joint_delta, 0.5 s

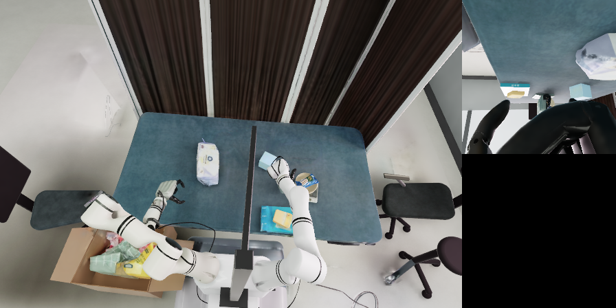R joints 77 -105 49 -22 70 71 36, 526 -296 61, 70 -70 -12, -44 -29 -85, 101, tips -37 70 136, -50 155 140, -42 81 86, -56 78 70, -70 82 52. L joints -38 -57 10 -123 55 69 5, 345 268 150, 15 -76 -63, 99 17 3, 68, tips 16 81 130, 35 138 146, 30 83 81, 46 89 70, 65 85 63. Camera -173 17 1376, 53 3 -85, 8 -100 2

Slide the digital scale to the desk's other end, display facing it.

R432538509488496492478499t500500500 L500500500500500500500498t500500500i500500500
